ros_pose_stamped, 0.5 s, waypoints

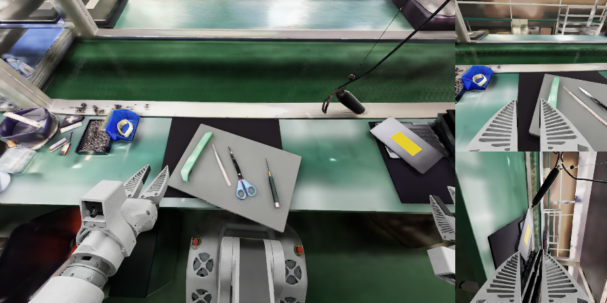R 292 -462 84, 95 -19 -23, 23 -5 97, 39. L 305 283 108, 85 0 -53, 0 -100 0, 42. Base. Camera 144 77 554, 46 4 -89, 7 -100 -1
right_pose: {position: {x: 0.2916, y: -0.4617, z: 0.0838}, orientation: {x: 0.607, y: 0.498, z: 0.396, w: 0.477}}
right_gripper: {position: 0.0388}
left_pose: {position: {x: 0.3048, y: 0.2831, z: 0.1084}, orientation: {x: 0.874, y: 0.000, z: 0.485, w: 0.000}}
left_gripper: {position: 0.0416}
base: {forward: 0.0000, left: 0.0000, turn_left: 0.000}

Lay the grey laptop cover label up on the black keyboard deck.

right_pose: {position: {x: 0.2852, y: -0.4590, z: 0.0786}, orientation: {x: 0.603, y: 0.505, z: 0.398, w: 0.472}}
right_gripper: {position: 0.0402}
left_pose: {position: {x: 0.3048, y: 0.2831, z: 0.1083}, orientation: {x: 0.874, y: -0.001, z: 0.485, w: 0.000}}
left_gripper: {position: 0.0414}
base: {forward: -0.0001, left: 0.0000, turn_left: 0.000}
